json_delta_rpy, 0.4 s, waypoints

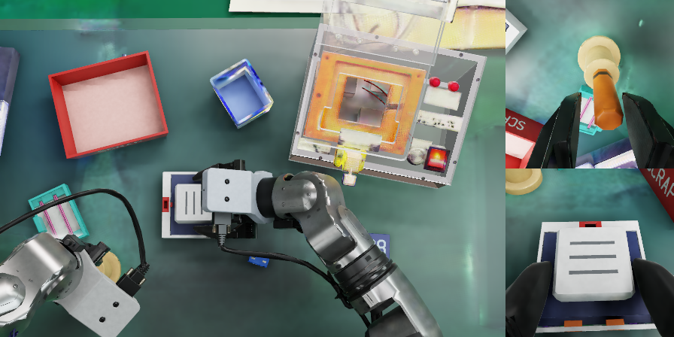R 249 42 33, 0 83 -56, 100 -2 -2, 61. L 166 174 102, 0 0 -100, -74 67 1, 30. Camera 169 -15 859, 15 -2 -99, -1 -100 1

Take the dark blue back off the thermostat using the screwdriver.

{"right": {"position": {"x": -0.6, "y": 2.4, "z": -0.3}, "rotation": {"roll": 0.2, "pitch": -0.6, "yaw": 0.9}, "grip": 0.68}, "left": {"position": {"x": -1.1, "y": -0.5, "z": -0.8}, "rotation": {"roll": 0.0, "pitch": 0.1, "yaw": 0.0}, "grip": 0.32}}
